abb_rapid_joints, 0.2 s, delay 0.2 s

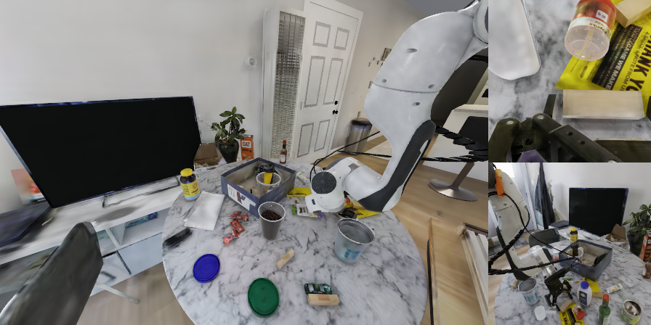R joints 16 36 -15 -133 -64 145 -21, 423 -115 13, -6 -66 -75, -100 9 0, 88. Camera 330 533 530, 65 -61 -44, -69 -72 -3
MoveAbsJ [15.9,36.2,-15.1,-133.3,-64.3,144.6,-20.9], vmax, fine, tool0;
g_MoveTo 88.2;

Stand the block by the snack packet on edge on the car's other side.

MoveAbsJ [15.9,35.8,-15.0,-133.6,-64.3,144.4,-20.9], vmax, fine, tool0;
g_MoveTo 84.2;
